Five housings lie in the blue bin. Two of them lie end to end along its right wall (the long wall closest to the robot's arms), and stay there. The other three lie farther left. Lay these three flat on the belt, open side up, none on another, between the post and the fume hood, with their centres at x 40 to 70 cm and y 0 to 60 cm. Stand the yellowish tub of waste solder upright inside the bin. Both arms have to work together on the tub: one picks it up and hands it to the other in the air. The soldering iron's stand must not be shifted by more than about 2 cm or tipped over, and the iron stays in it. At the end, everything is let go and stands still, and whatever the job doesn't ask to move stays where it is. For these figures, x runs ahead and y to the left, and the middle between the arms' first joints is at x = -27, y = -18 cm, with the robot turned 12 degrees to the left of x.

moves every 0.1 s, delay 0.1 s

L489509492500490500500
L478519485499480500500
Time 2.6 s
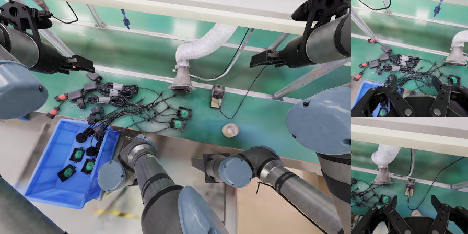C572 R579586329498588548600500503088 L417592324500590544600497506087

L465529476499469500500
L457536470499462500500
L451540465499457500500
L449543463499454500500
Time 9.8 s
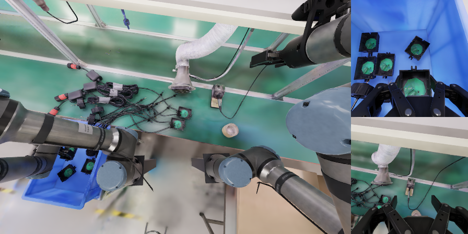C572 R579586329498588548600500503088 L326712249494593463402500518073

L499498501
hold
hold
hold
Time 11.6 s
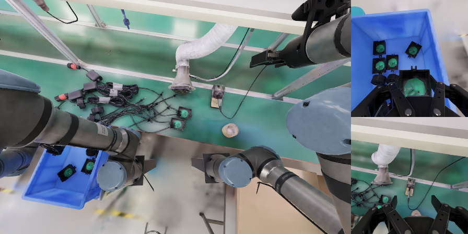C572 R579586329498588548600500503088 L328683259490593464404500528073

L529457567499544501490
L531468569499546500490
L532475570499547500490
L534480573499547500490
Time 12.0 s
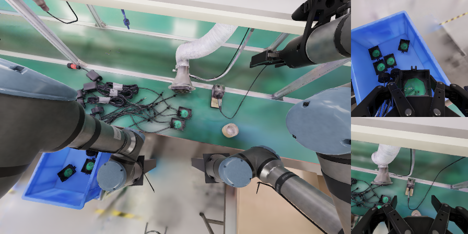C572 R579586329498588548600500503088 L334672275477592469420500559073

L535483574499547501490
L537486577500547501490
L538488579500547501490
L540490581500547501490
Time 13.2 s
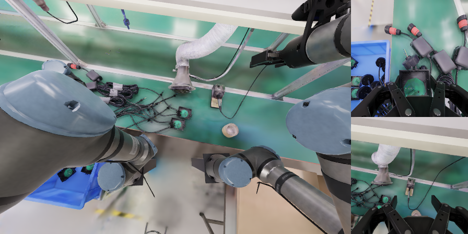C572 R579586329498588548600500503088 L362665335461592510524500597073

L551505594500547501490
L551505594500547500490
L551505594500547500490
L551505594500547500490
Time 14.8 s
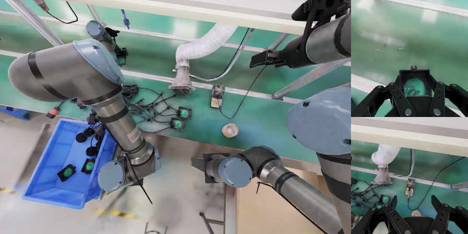C572 R579586329498588548600500503088 L402678427495592539599500512073

L513542549498503500490
L508536531
L505529518
L503521509
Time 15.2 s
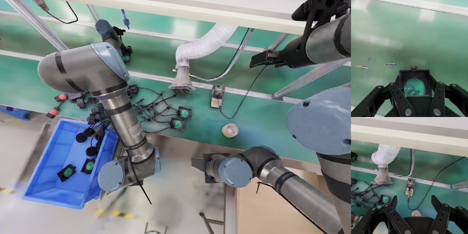C572 R579586329498588548600500503088 L405686440496593538600501509073

L502515504
L501510502500500499515
L501507501500500499515
L501504500500500499515
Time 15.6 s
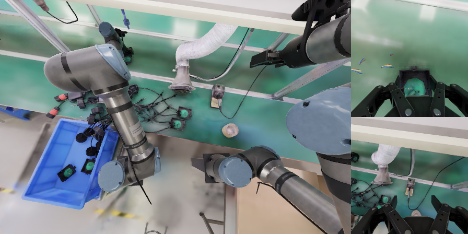C572 R579586329498588548600500503088 L405691442496593537600501509073

L500503500500500500515
L500502500500500500515
hold
hold
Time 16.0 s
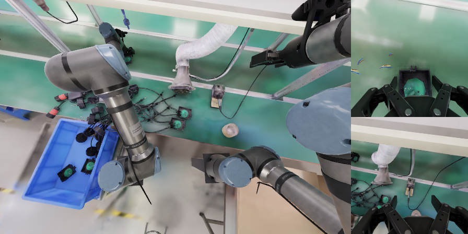C572 R579586329498588548600500503088 L405691442497593537600500509088

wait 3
L499485495
L498469490
L494460472
L491453456
L487456438502500500500
L484459425
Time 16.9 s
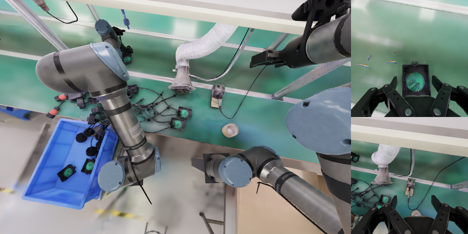C572 R579586329498588548600500503088 L404684436497593537600500509088

L482462415
L480465408503501500500
L477469401503502500500
L475472396503502500500
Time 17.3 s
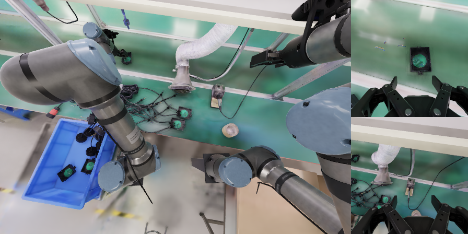C572 R579586329498588548600500503088 L400675417497592538600500509088

L471477392502504500494
L469482389501505500494
L467486388501506500490
L466489387501507500490
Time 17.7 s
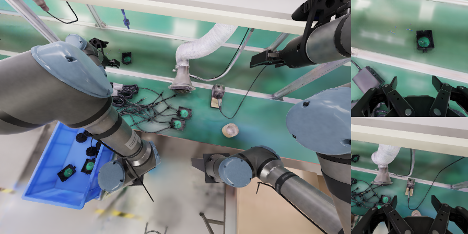C572 R579586329498588548600500503088 L393670392498592540600500506086

L465491386501507500490
L465493386501507500492
L465494386500507500491
L465494386500507500492
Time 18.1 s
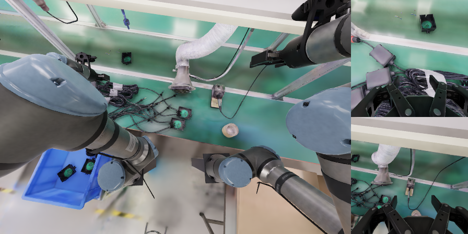C572 R579586329498588548600500503088 L385667368500592540600500501078

L465494386500507500491
L465494387501508500492
L465495387501508500491
L465496387501508500492
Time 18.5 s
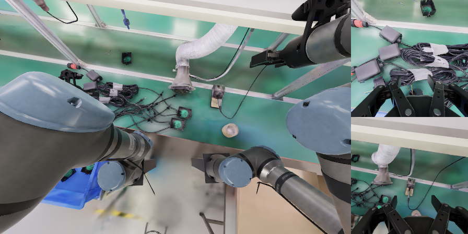C572 R579586329498588548600500503088 L375666337503592540600500494068

L465498387501507500492
L465500387500507500493
L466504387500506500494
L466507386500506500495
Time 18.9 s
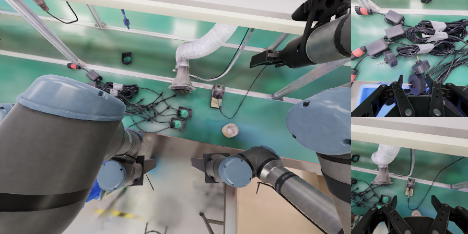C572 R579586329498588548600500503088 L366665309505592540599500488061

L467511386500506500500
L467514386500506501500
L468518387499506501500
L468521387499505501500
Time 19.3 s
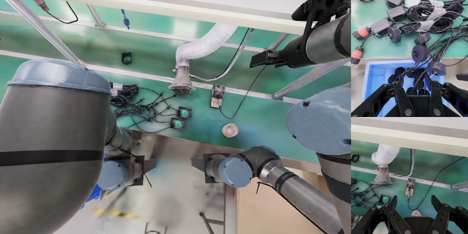C572 R579586329498588548600500503088 L357668282507592539599500483057

L467523387499505501500
L467525387499505500500
L468532390499505500500
L469540394499505500500
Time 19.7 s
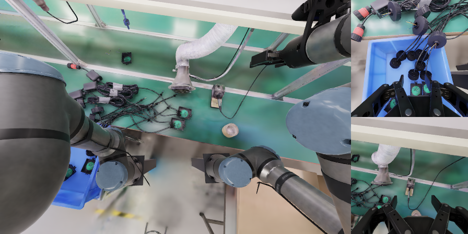C572 R579586329498588548600500503088 L350673258508592538598500479057

L476559415499504500500
L481576435499503501500
L489583462
L495585483
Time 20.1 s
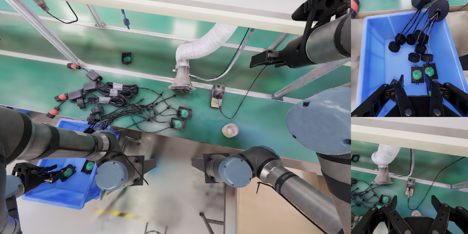C572 R579586329498588548600500503088 L343686234510592537597500475057

L500572497
L502559504
L502539505
L502524504
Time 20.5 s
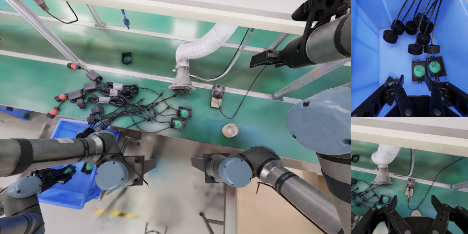C572 R579586329498588548600500503088 L342703231509593536597500475057

L501512503
L501506502
L500502501
L500501501
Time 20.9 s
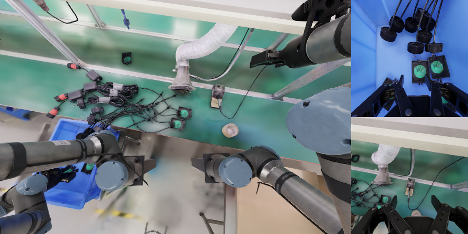C572 R579586329498588548600500503088 L343709231509593536597500475057

hold
hold
hold
L499514503500500500469
L499529506500500500469
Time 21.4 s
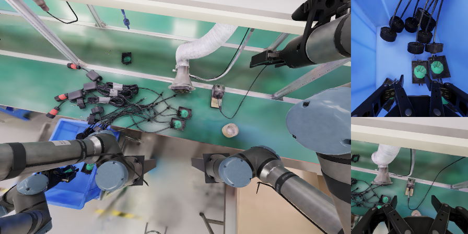C572 R579586329498588548600500503088 L343709232509593536597500475057

L499543509500500500469
L499553511
L500553510500500499482
L501550510
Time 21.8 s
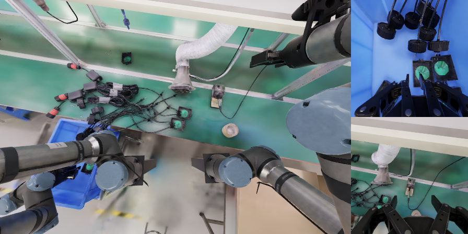C572 R579586329498588548600500503088 L342718233509593536597500475028

L502540508
L501531506
L500522503
L500515502
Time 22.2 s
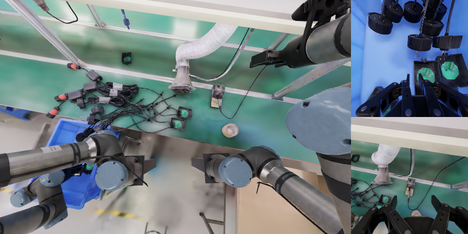C572 R579586329498588548600500503088 L343728236510593537597499475026

L499508500500500501474
L499504500500500501474
L499501499500500501474
hold
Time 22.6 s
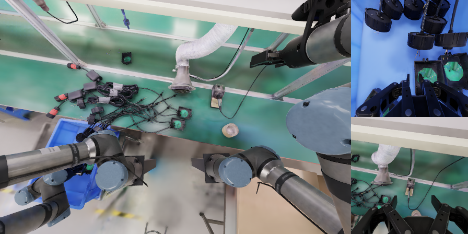C572 R579586329498588548600500503088 L343731236510593537597500475020

L500494498500500500486
L499488497
L498471493
L497455490
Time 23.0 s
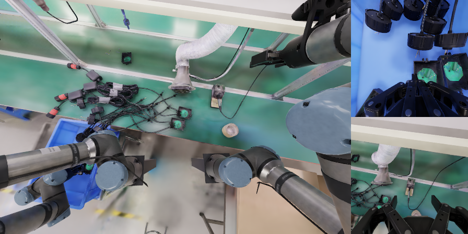C572 R579586329498588548600500503088 L343730236510592537597500475003

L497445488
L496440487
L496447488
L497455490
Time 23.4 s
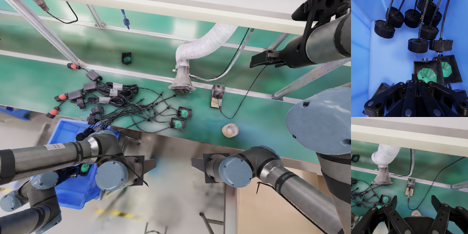C572 R579586329498588548600500503088 L342719234510592537597500475003

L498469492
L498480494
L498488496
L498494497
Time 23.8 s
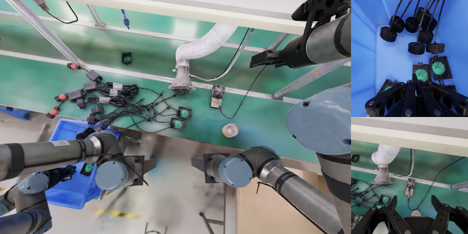C572 R579586329498588548600500503088 L342710233510592537597500475001

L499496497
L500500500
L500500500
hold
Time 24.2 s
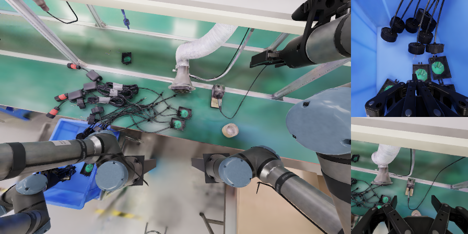C572 R579586329498588548600500503088 L342709232510592537597500475001

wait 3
L500515499500500500526
L499530496500501500526
L500544497500501499526
L500554499500501499526
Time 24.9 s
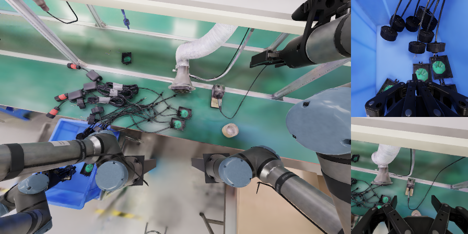C572 R579586329498588548600500503088 L342712232509593536597500475006

L501553501500501499514
L501551504
L501540504
L501531505
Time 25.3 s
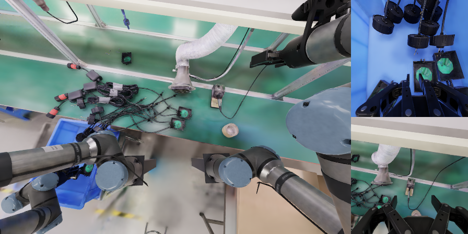C572 R579586329498588548600500503088 L342724232510593536597499474027

L501522503
L501516503
L500510502500500500474
L500506501500500500474
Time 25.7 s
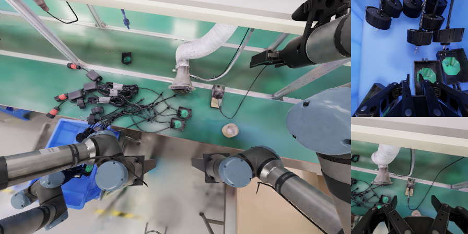C572 R579586329498588548600500503088 L342730233511593536596499474027

L500503500500500500474
hold
L500501500500500500486
hold
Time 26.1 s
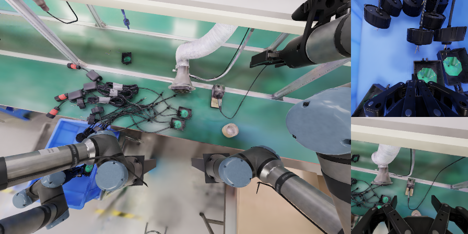C572 R579586329498588548600500503088 L342731233511593536596499474003

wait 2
L499490498
L499481496
L498464493
L497451490
L496445489
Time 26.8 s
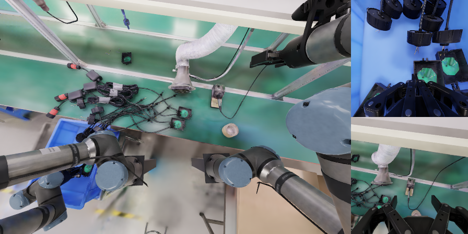C572 R579586329498588548600500503088 L342729233511593536596499474003

L496443488
L497451490
L497459491
L498472494
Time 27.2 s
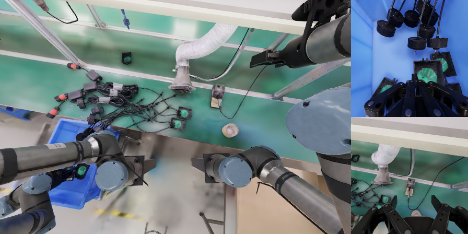C572 R579586329498588548600500503088 L341716230511593536596499474003

L499482495
L499489497
L499494498
L499496498
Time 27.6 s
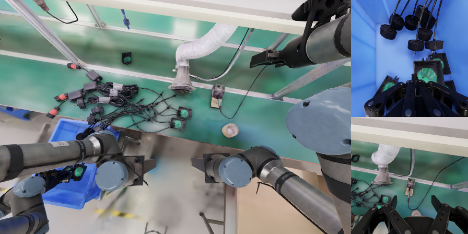C572 R579586329498588548600500503088 L341710229511593536596499474003

L499498498
L499499499
L500499499
hold
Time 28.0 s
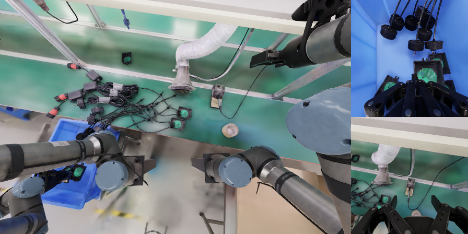C572 R579586329498588548600500503088 L341709229511593536596499474003

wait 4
L499485498
L499469495
L498444491
L497424488
L504412504
L511406520501499501497
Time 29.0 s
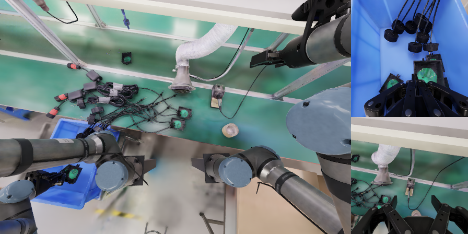C572 R579586329498588548600500503088 L340698227511593536596499474003

L523420548
L532435571
L539452588
L544465598
